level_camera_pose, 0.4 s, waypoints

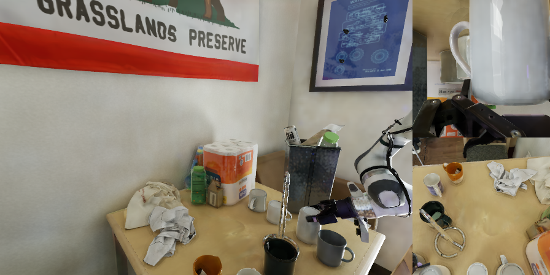R 425 468 736, -74 48 47, -54 0 -84, 87. Camera 573, 0 21 98, 100 -2 0
R606617434426548547446500416087

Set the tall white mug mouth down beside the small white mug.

R612602430426548547446500416088
